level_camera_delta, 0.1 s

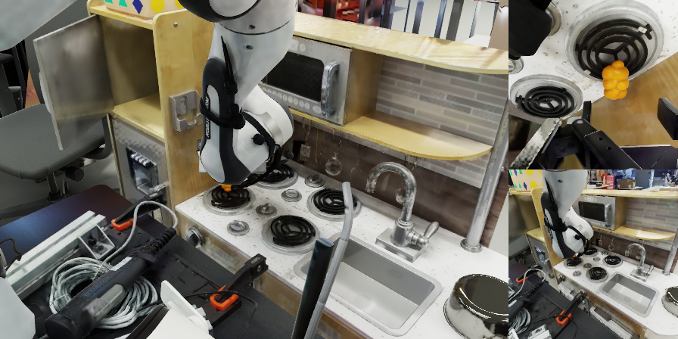R -60 538 936, -5 84 53, -100 -3 -4, 67. Camera 650, 0 51 86, 100 0 0

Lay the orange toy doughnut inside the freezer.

R500517516499500498499
